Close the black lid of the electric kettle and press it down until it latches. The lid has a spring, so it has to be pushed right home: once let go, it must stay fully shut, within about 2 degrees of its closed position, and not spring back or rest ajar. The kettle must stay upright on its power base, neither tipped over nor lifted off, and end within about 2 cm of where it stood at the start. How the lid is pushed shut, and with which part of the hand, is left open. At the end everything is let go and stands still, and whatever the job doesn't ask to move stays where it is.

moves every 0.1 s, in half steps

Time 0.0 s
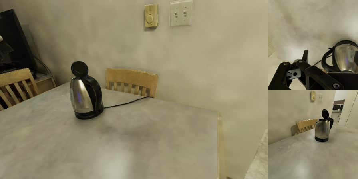C526 R415513338536593512416526548088e342434222

R510506531498504506460
R520514561498508512460
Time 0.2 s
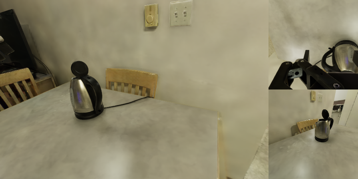C526 R415513339535593512416526548080e343434224

R537522608497514520460
R550530645495518526460
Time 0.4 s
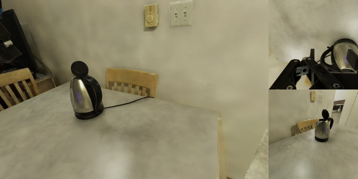C526 R416514345532594511416523550061e347432230

R561538668493522531460
R568544677489524534460
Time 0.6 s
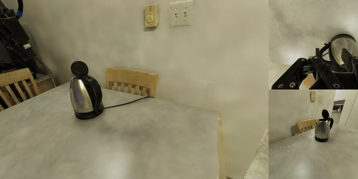C526 R420516355526596510417517553042e354430242

R569546680489526536460
R569542682489526534462
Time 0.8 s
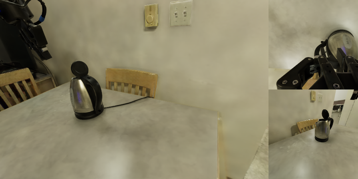C526 R424520367519598507419512557024e363430256

R564536671490524533471
R557532660491522531481
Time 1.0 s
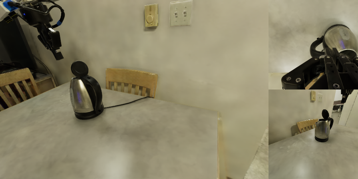C526 R428523379512599504421507561006e372434269

R548524633492518527490
R540518611493516523500
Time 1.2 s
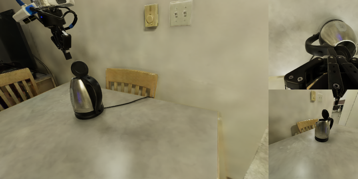C526 R432525388507600502423504564000e378439278

R528510579496512518500
R518502556495510513500
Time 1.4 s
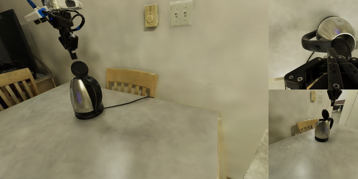C526 R434527394503600501425502566000e382443284

R507498533496508509500
R502494518497506507500
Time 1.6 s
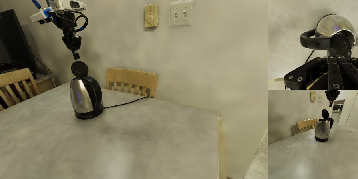C526 R435527396502600501425501567000e384445287

R496494509498504506500
R494494504
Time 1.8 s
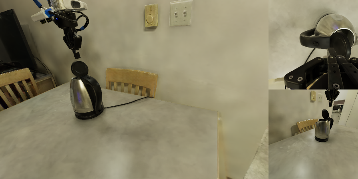C526 R436527397501600501425501567000e384446288

R493494502
R491496501
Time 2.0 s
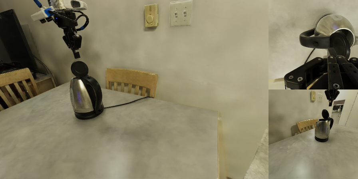C526 R435526397501600500426500567000e384446288

R494498500
hold
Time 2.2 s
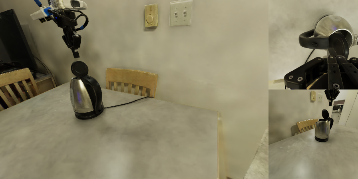C526 R435526397500600500426500567000e384446288

hold
hold
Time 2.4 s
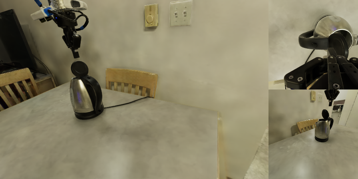C526 R435526397500600500426500568000e385446288

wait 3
R503520510
R503540520
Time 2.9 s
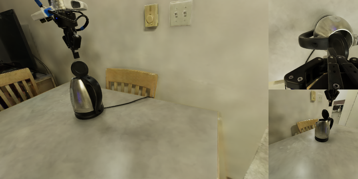C526 R434527397499600499426500568000e385447289

R489560536
R477572551
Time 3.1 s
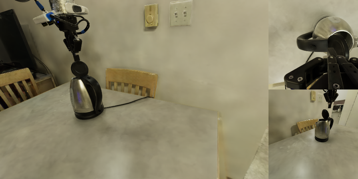C526 R433531398498600498427500568000e386448291

R476564553
R466556558504500495500
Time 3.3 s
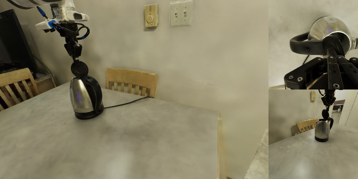C526 R430536401497600498427499568000e386450293

R461548558505500493500
R474532548505498493500
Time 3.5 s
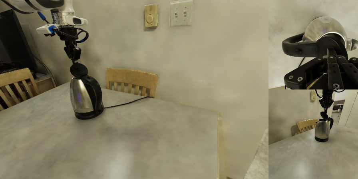C526 R427540405496600498427498568000e386452295

R478536541503498493500
R487542536503498493500
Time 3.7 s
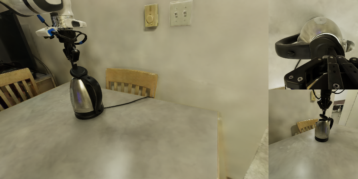C526 R424542407496600498427498568000e386453297

R496536528504498491500
R500540523504498491500
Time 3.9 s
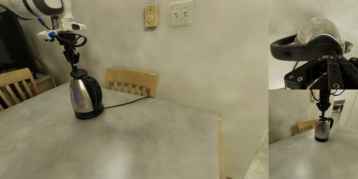C526 R423545408496600498427498568000e386455298

R503540520504498491500
R504538517503498493500
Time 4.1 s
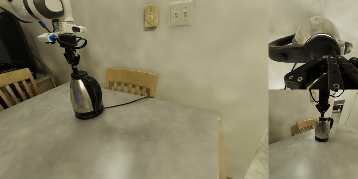C526 R423547409496600499427498568000e386456299

R506528513503498493500
R507526509504498491500
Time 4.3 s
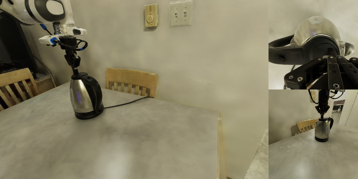C526 R422549409496600499427498568000e386456300

R507524509504498491500
R508524507504498491500
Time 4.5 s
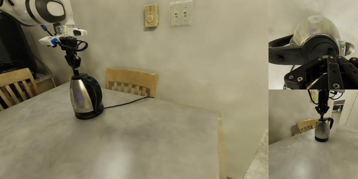C526 R422550410496600499427498568000e386457300

R507528505502498490500
R507530503501498492500
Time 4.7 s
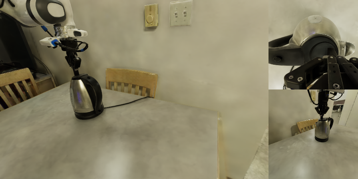C526 R422551410496600499427498569000e386457300

R507532503501498492500
R507532503501498492500
R507532503501498492500
R507532503501498492500
R507532503501498492500
R507532503501496492500
R507532503501496492500
R507532503501496492500
R507532503501496492500
R504492500501496492500
R503454497501496492500
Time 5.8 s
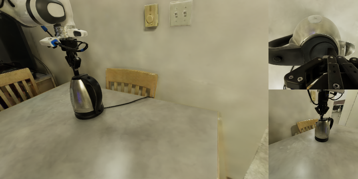C526 R422550410496600499427498569000e386457300

R497408486501496492540
R491366473501496492540
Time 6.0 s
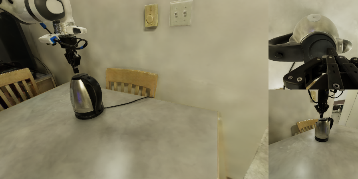C526 R422545411497600500427498569008e386456299

R487362461501498492540
R485374456500498494540
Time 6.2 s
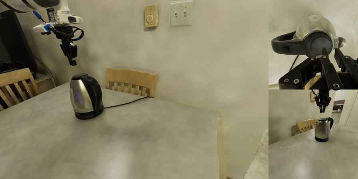C526 R422534409498600501427498568025e384452296

R488416459498498495540
R489452466497498497540
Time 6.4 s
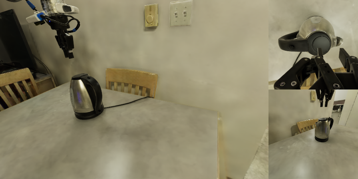C526 R421527407499600501427499568043e383449294

R493484474499498497540
R494500481499498497540
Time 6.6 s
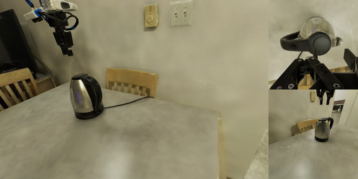C526 R421525407499600500427499568060e382449293

R496504483499498497532
R496502483499498497523
